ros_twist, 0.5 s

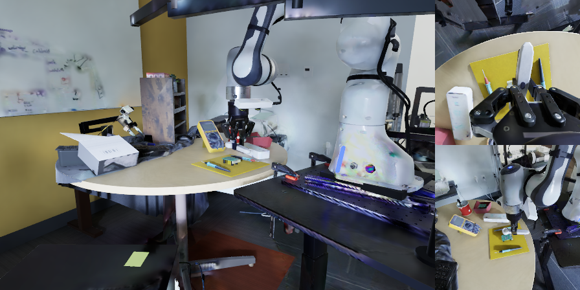R 395 93 86, 0 0 -100, 16 99 0, 27. Camera -335 761 304, 77 -60 -21, -62 -79 -1

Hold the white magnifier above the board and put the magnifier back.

twist: {linear: {x: 0.001, y: -0.001, z: -0.001}, angular: {x: 0.00, y: 0.00, z: 0.00}}
gripper: {position: 0.000}
